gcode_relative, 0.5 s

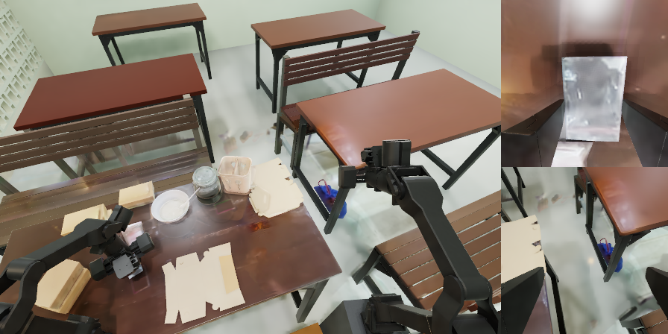R 354 -407 275, 76 -1 -65, -2 -100 -1, 86. L 226 355 27, 0 0 -100, -51 86 0, 46. Camera -111 -55 854, 67 -2 -75, -6 -100 -3

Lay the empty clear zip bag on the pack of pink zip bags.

T2 G91 G1 X6.1 Y0.2 Z4.2 A0.0 B0.0 C0.0 S43.7
